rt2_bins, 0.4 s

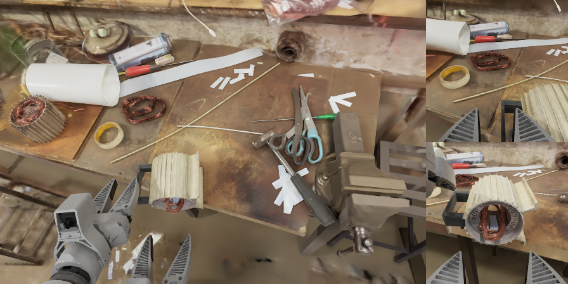R 426 -7 78, 85 8 -52, 9 -100 0, 79. L 536 107 127, 83 12 -55, 14 -99 0, 43. Base. Camera 341 -201 687, 48 17 -86, 9 -99 -14

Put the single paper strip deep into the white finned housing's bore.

1 128 128 128 128 128 128 84 128 128 128 128 128 128 160 128 128 128
